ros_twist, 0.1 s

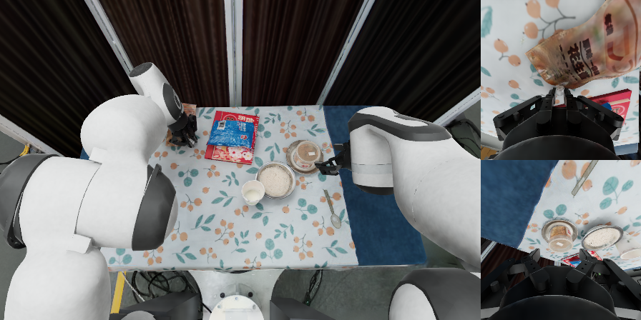R 539 -284 125, 41 40 -82, -70 72 0, 85. L 618 171 24, -15 -28 -95, 89 -46 0, 17. Camera 188 -23 878, 39 1 -92, 5 -100 1

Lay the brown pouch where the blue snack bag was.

right_twist: {linear: {x: 0.000, y: 0.000, z: 0.000}, angular: {x: 0.00, y: 0.00, z: 0.00}}
right_gripper: {position: 0.085}
left_twist: {linear: {x: -0.120, y: 0.037, z: 0.040}, angular: {x: 0.00, y: -0.03, z: -0.50}}
left_gripper: {position: 0.000}
